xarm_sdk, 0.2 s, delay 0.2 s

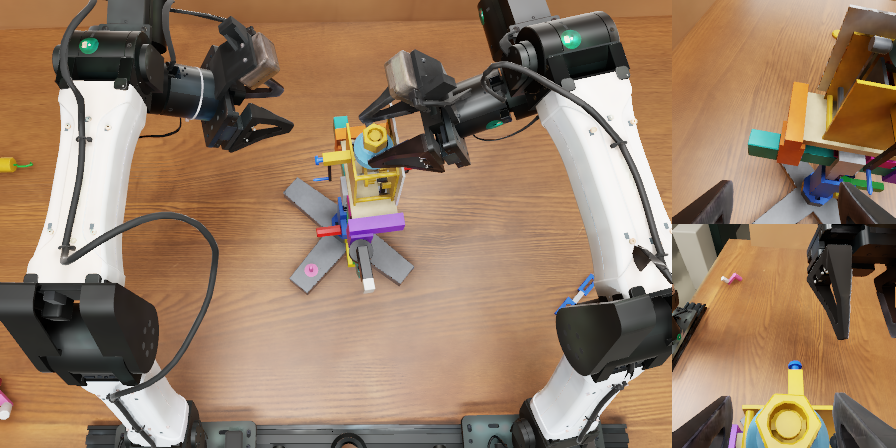R 325 -16 347, -11 89 -43, 99 13 1, 53. L 394 98 300, 14 -82 -55, -97 -23 10, 54. Camera 21 36 913, 34 -1 -94, -2 -100 0
right.set_servo_cartesian([324.5, -16.3, 346.8, 179.2, -64.3, 98.1])
right.set_gripper_position(465)
left.set_servo_cartesian([394.1, 97.9, 299.6, 170.1, -56.3, -68.2])
left.set_gripper_position(472)

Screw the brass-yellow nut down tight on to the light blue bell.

right.set_servo_cartesian([324.6, -17.4, 345.9, 179.2, -64.3, 98.0])
right.set_gripper_position(0)
left.set_servo_cartesian([394.2, 97.9, 299.6, 170.2, -56.4, -68.4])
left.set_gripper_position(465)
